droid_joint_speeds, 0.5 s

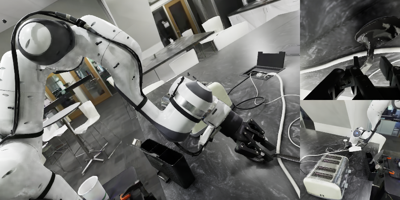R joints 11 39 -22 -118 -75 166 123, 610 -138 40, 30 -48 -82, 84 54 -1, 39. Camera 333 -548 505, 12 95 -30, 83 -26 -49

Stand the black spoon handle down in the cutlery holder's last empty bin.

[0.00, 0.01, 0.00, 0.01, -0.01, 0.00, 0.02, 0.55]
